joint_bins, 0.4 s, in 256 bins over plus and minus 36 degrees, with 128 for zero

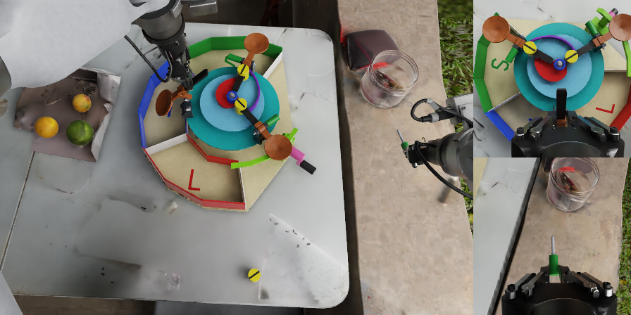R joints -75 -48 19 115 125 -27 1, 454 -373 127, 40 3 -92, 24 -97 8, 14. L joints 105 79 -60 -75 -84 32 60, 551 84 201, 2 -12 -99, -98 -19 0, 14. Camera 122 -27 896, 37 1 -93, 4 -100 0

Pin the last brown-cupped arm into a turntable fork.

128 128 128 128 128 128 128 0 130 128 128 127 127 128 124 0
